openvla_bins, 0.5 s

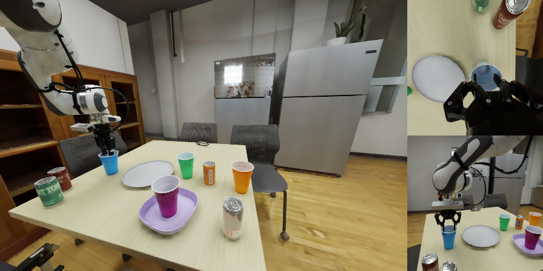R -518 99 701, 4 97 25, -91 -7 40, 53. Camera 388, -3 -96 -27

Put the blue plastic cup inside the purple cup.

129 136 129 128 128 128 158
